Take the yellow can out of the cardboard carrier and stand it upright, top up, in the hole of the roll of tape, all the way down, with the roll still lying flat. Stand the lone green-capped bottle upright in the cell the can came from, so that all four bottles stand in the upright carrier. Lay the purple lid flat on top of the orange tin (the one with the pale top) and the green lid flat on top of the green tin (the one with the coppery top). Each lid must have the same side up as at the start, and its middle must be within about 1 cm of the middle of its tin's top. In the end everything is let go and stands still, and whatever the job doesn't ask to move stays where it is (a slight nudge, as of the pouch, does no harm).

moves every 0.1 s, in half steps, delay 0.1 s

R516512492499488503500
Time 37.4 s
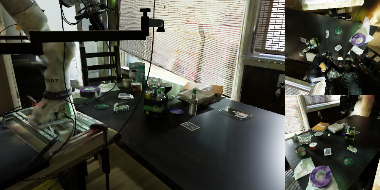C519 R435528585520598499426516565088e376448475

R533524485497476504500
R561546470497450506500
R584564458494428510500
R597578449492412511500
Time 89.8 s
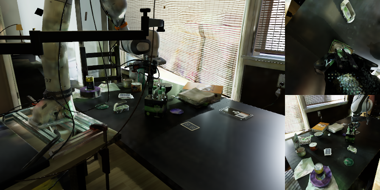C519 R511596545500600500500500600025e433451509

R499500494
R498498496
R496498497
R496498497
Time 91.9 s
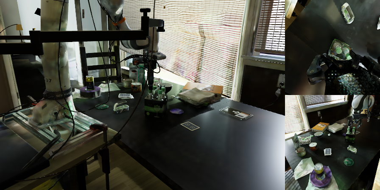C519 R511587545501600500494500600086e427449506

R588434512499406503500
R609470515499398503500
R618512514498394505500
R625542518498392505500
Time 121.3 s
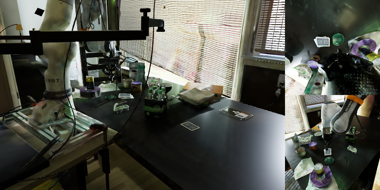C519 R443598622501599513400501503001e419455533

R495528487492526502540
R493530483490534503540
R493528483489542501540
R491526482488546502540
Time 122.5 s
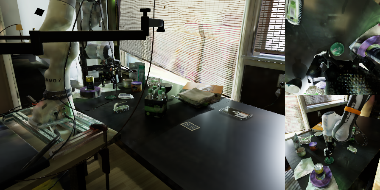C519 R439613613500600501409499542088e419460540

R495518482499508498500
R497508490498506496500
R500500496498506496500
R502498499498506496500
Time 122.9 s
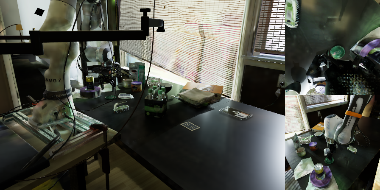C519 R438616610499600501409499542088e419461541

R502498499498506496500
R504498498499506498500
hold
hold
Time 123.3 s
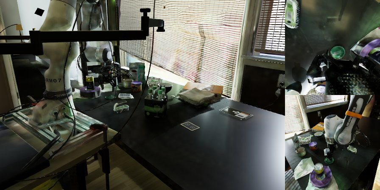C519 R438616610500600500410500543088e419461542

hold
hold
hold
hold
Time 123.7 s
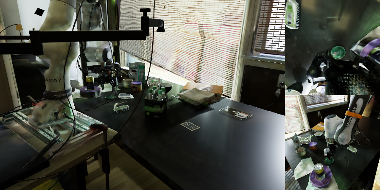C519 R438616610500600500410500545088e419461542

R500512504
R501528506
R502544512499500498500
R504558516
R503572519
R505582518
R506576515
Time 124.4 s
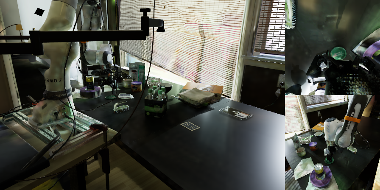C519 R438622610501600500411501545088e419465546

R505566513
R506548515
R508534519
R509522520
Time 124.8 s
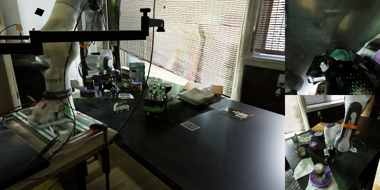C519 R438630611501600500411501545088e421470551

R509518522
R509516520
R509518520
R507518514
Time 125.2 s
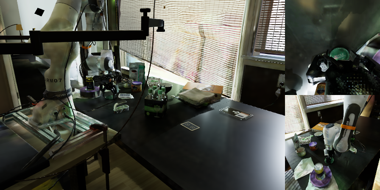C519 R439630613501600501411501545088e421471552

R506516511
R503516505
R502514504
R502514504
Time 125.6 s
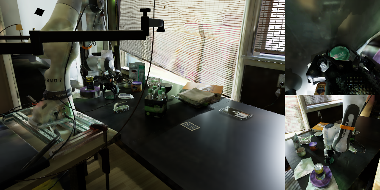C519 R440631614501600501411501545088e421472553

R502514504
R502512504
R501510502
R502504499
hold
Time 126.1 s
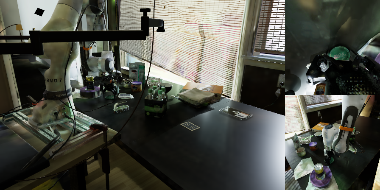C519 R440633615501600500410501544088e422474554

hold
hold
hold
hold
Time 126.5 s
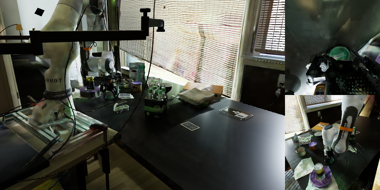C519 R440633615501600500410501545088e422474554

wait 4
R497496499
R497496499
R497496499499500498460
R497496499499500498460
R497498499500500500460
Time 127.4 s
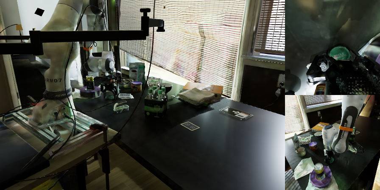C519 R440633615501600500411501545086e422474554

R497500499500500500460
R497500499500500500460
hold
hold
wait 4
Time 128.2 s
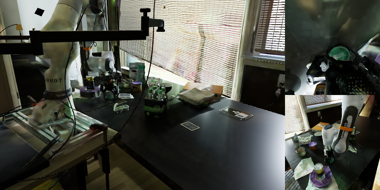C519 R440633615501600500410501544085e422473553

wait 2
R500482496
R499466494
R499434494
R498408496
R504388520502502499490
R506378542504504500490
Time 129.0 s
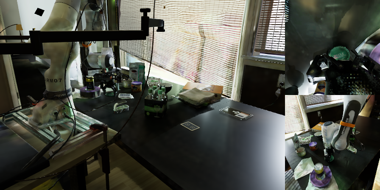C519 R441625615502600499411502545085e420469550

R512394575506504499490
R518414599506504499490
R528442634507504501490
R534466658505506502490
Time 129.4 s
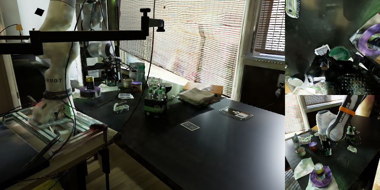C519 R443608624505600502411503546085e417462544

R538480679505506502490
R541494693505506502490
R541504693505506502490
R541508689505506502490
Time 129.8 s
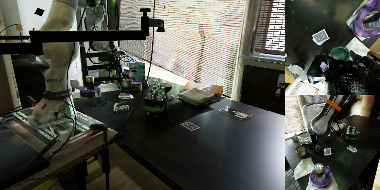C519 R449599646506600505413503548085e418467549

R538514666505504502490
R535516647505504502490
R527518619
R524518601
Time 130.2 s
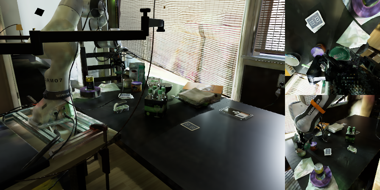C519 R453597666507599507413503550085e420479558

R519518583504502503490
R515518571
R514522561
R511524555
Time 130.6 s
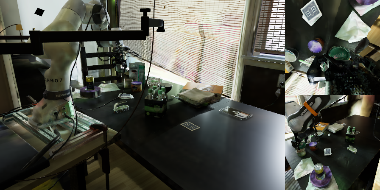C519 R456596676508599508414503551085e421487563

R512528553504502503490
R512530553
R513534550
R512536548
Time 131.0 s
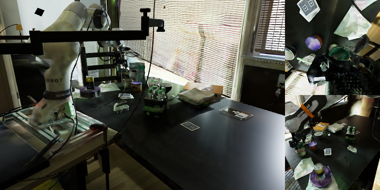C519 R457596681508599509414503551085e422493566

R512540548
R513544545
R511544542
R510546536
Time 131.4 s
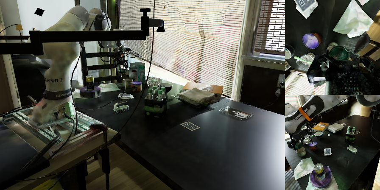C519 R458599685508599509414503551085e422500568

R509538529
R507532521
R507524517
R507520512
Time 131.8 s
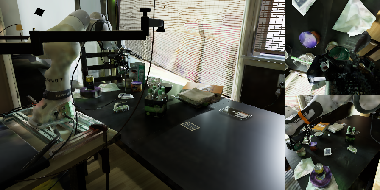C519 R458602688508599509414503551085e422506570

R506518511
R505520509
R505518509
R505512509
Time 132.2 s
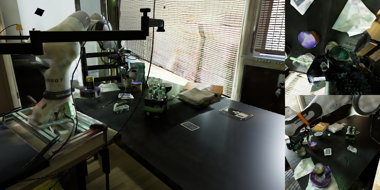C519 R458603688508599509415502552085e422508570

R506504506
R505498504
R503494501
R499494498
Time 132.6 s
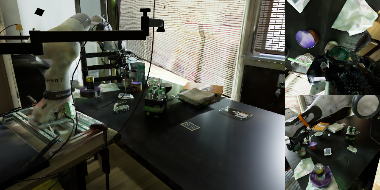C519 R459605689507599510415501552085e423511571

R498496496
R496500497
R495500496
R496500497
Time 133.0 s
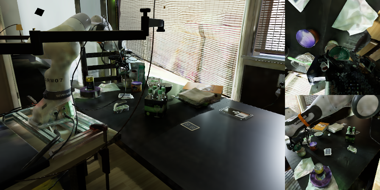C519 R459604689507599510414501551085e423511571

R498500496
R500500496
R500500496
R500500496
R498500496
R498500496
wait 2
R501496497
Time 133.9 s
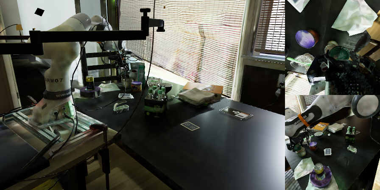C519 R459605689507599510414501551085e423511571

R502496499
R502496499
hold
hold
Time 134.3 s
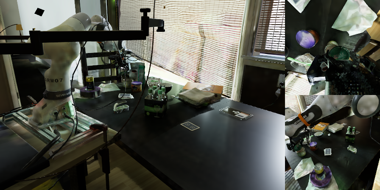C519 R459604689507599510414501551085e423510570

hold
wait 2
R505514504
R506528506
R509544504
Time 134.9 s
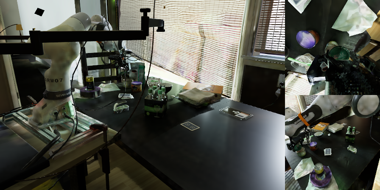C519 R459604689507599509414501551085e423510570

R510556506
R519556506
R528550506
R541536505
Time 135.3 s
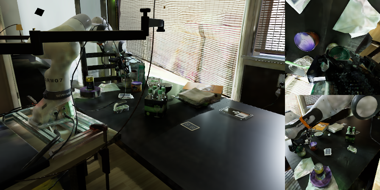C519 R460610687506599508414501551085e424512570

R550526505
R543524509
R532526513505502497490
R518524517505502497490
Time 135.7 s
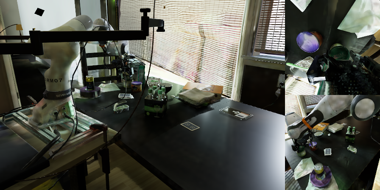C519 R466613685506600508414501552085e426514570

R509520520
R504514520
R504510520
R504510520
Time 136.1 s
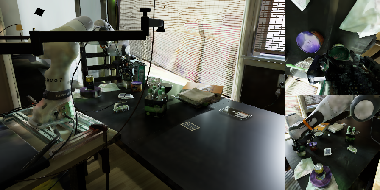C519 R467615684506599508415501552085e426515570

R504510520
R504508520
R504500520
R506490520
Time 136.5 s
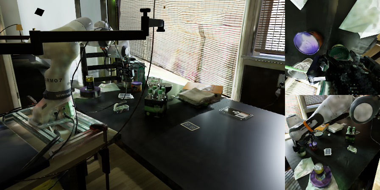C519 R466617685506599508415501552085e426518570

R507490512
R506492506
R504492500
R503494496
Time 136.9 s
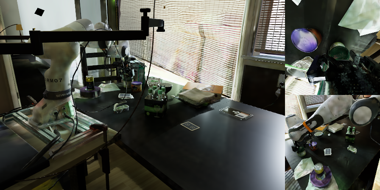C519 R467617687507599511414500552085e426520570

R502496495
R502498495
R502498495
R500498496
R497498495
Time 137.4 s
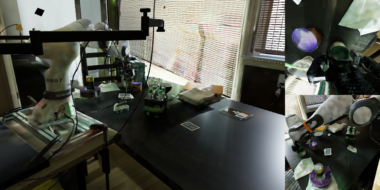C519 R467616687507599511415501552085e426520570

R497498495
R497498495
R497498495
R499498494
R499498494
R499498494498500501514
R500496496
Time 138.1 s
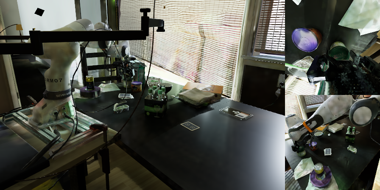C519 R467617687508599511415501552085e426520570

R498496496
R499496498
R493488488
R489480479
